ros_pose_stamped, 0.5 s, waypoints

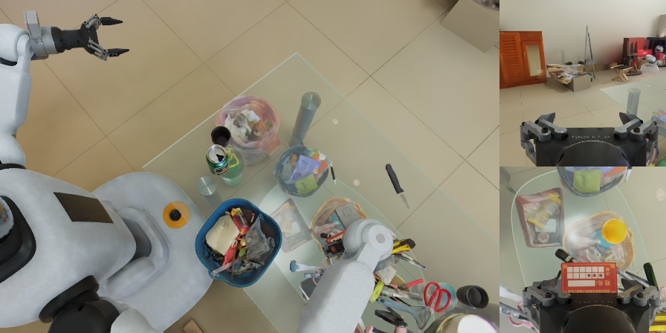R 544 -427 19, 11 -3 -99, 96 -25 11, 102. L 418 442 181, 89 -37 -26, -39 -92 0, 102. Camera 291 -295 1016, 18 22 -96, 77 -63 0
right_pose: {position: {x: 0.5436, y: -0.4273, z: 0.0190}, orientation: {x: 0.791, y: 0.609, z: 0.035, w: 0.044}}
right_gripper: {position: 0.1018}
left_pose: {position: {x: 0.4182, y: 0.4421, z: 0.1806}, orientation: {x: 0.778, y: -0.157, z: 0.596, w: 0.119}}
left_gripper: {position: 0.1018}

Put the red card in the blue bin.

right_pose: {position: {x: 0.5431, y: -0.4270, z: 0.0183}, orientation: {x: 0.794, y: 0.606, z: 0.030, w: 0.041}}
right_gripper: {position: 0.0833}
